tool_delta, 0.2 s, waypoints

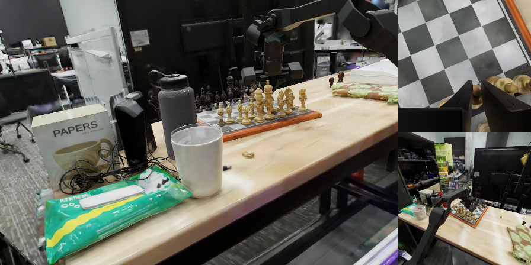R 221 202 881, 3 89 45, 100 -1 -3, 7. Camera 295, -4 35 94, 99 11 0

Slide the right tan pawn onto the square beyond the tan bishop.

R499501501500499500494
